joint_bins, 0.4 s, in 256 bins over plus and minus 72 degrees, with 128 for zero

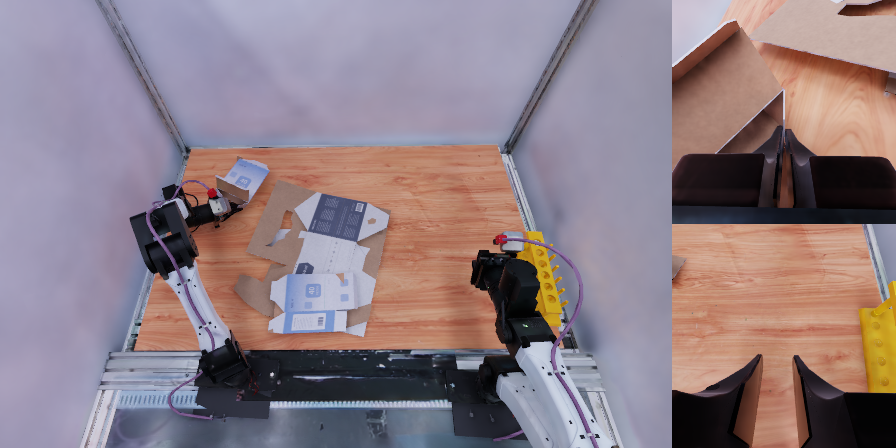R joints 6 36 19 -5 5 2, 273 -292 129, 92 1 -39, 1 -100 1, 30. L joints 29 134 89 -31 75 103, 481 395 25, 52 -81 -26, -81 -38 -44, 2. Camera -146 34 953, 53 5 -85, 6 -100 -2

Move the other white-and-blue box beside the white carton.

128 128 128 128 128 128 88 128 122 96 211 127 53 0
